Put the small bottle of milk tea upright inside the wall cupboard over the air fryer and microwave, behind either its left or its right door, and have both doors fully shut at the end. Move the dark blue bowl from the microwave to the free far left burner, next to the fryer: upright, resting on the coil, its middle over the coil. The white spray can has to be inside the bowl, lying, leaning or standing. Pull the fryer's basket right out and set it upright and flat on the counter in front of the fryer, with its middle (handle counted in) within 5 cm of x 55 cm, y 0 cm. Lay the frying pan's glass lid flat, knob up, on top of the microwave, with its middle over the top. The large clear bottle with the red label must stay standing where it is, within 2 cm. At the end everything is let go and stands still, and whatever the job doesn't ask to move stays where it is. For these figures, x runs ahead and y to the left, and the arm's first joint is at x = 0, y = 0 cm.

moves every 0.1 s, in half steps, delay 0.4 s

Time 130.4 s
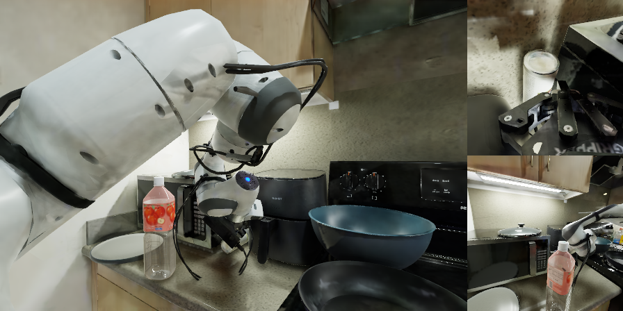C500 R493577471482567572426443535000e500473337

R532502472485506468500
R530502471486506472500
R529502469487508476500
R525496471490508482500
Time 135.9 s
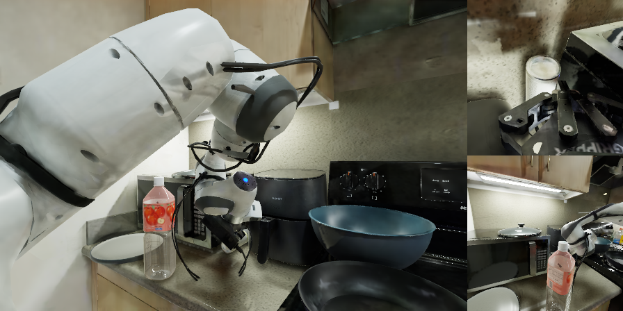C500 R493578470483569571426444537000e499473338

R505502512
R505502512
R504502507
R503502503
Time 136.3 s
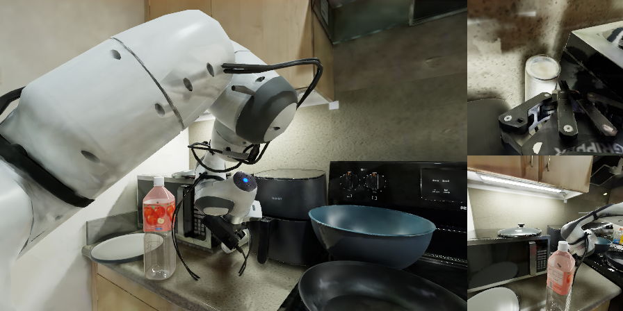C500 R493578470483568571426444536000e499473338

hold
hold
hold
hold
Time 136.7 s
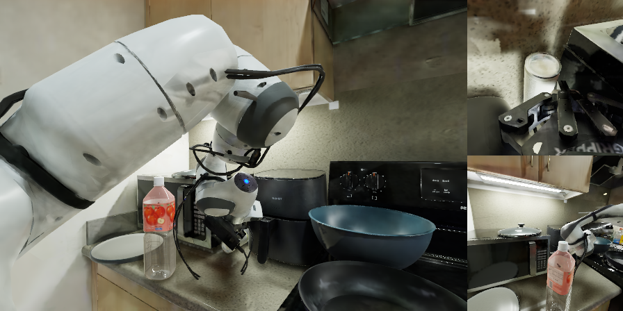C500 R493579472483567572425444534000e499475338

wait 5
R509502492496502495500
R517502486495502491500
R525502480493504485500
R531502475489504481500
R532504470487504476500
R532504467485504473500
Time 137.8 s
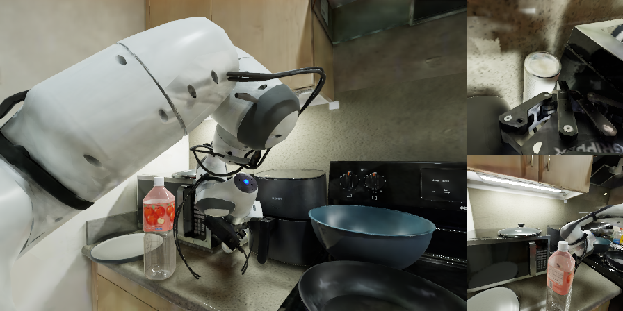C500 R494579472483567572424444534000e499475338

R529504467483506475500
R526504466483506478500
R522504465485508486500
R521504466489508494500
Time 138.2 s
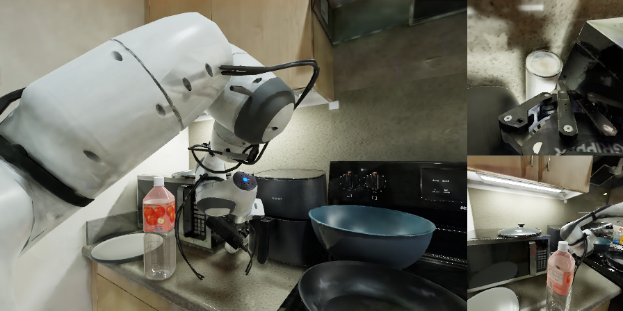C500 R497579471489569571421451536000e497473340

R511488464490506498514
R503472463492504499508
R493472461489502502525
R484478461487500503515
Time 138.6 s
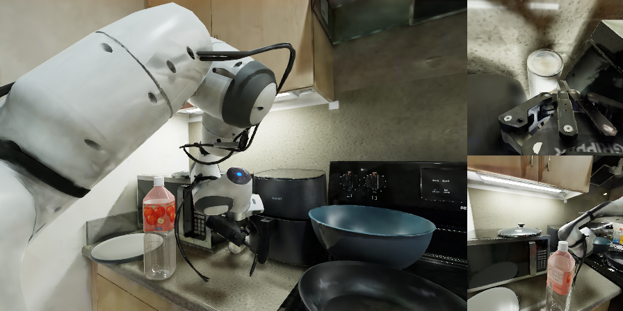C500 R500579470497573568416461538000e491468342

R481480466486500505535
R481488463486500505525
R485492465487500503516
R487496464486500505526
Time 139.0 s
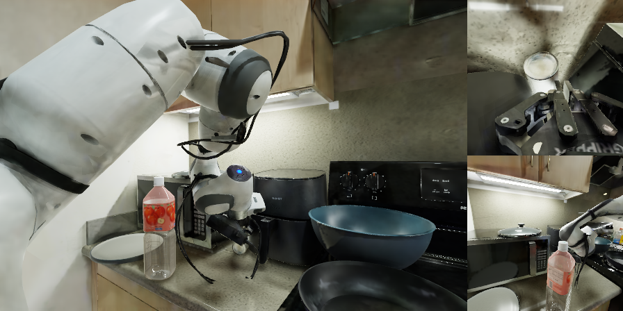C500 R502578467498575566416463539015e488465342

R484498463487500506519
R482498468487500506517
R479494476490502506507
R481486485494502505500
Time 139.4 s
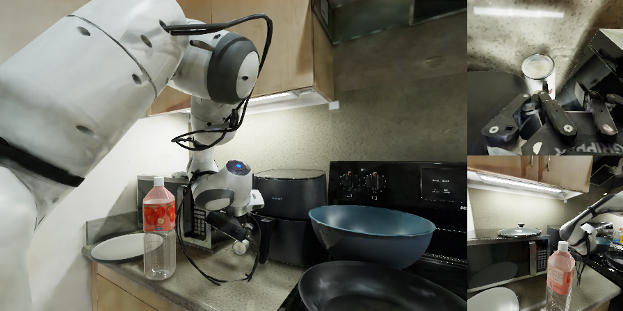C500 R501577465497577563414465539046e483461342

R483476493497502505500
R486470496
R487468498
R489470496
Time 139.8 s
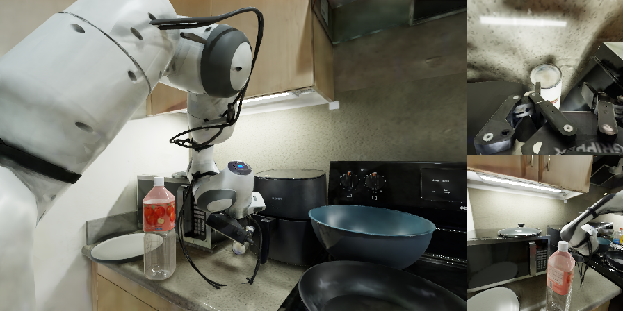C500 R500580461496581559414467539064e481459343

R492476497
R495486497
R499496496
R502504499
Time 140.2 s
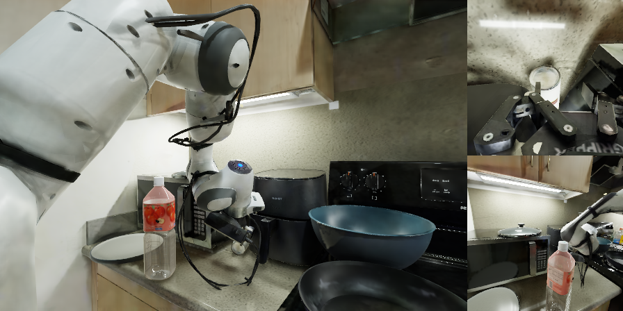C500 R499579461495581558415466540064e479458342

R503508500
R503508503
R501506504
R501504507
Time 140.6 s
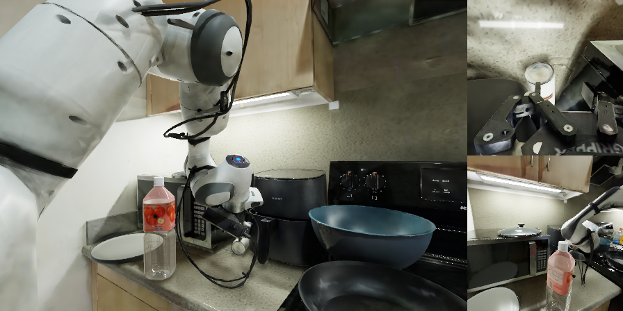C500 R498576460495581558415465541064e477455341

R501504507
R501504507
R501504507
R501502507
R501500507
R502498509
R501498507
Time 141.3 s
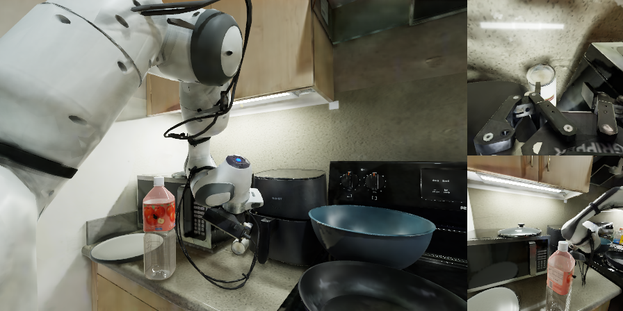C500 R498576460495582558416466541064e477455341

R501498504
hold
hold
hold
